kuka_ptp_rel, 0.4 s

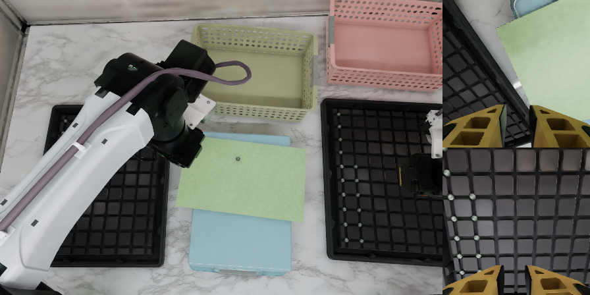R joints -3 79 63 -64 0 -1, 263 -322 130, 16 -1 -99, -6 -100 0, 18. L joints -30 112 103 -80 -1 0, 322 114 146, 2 -1 -100, -52 -85 -1, 18. Camera 145 32 694, 32 0 -95, -3 -100 -1

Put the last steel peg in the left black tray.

R: GRIP(18.0)
L: PTP_REL {A1 -4.92, A2 8.15, A3 11.03, A4 -2.81, A5 0.07, A6 -0.64}
